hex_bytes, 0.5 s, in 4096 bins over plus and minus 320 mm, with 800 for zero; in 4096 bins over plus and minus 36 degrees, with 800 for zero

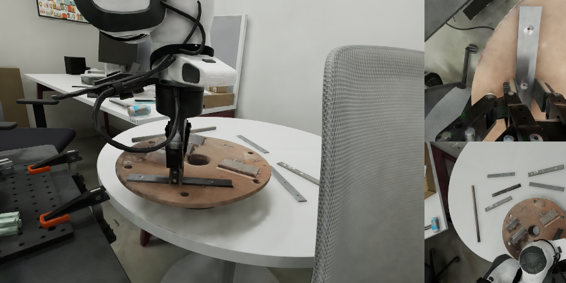R -46 205 377, -1 100 0, -3 0 100, 22. Camera 298, 3 34 94, 100 -9 0

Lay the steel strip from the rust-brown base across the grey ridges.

81086C6698047F5633FFF
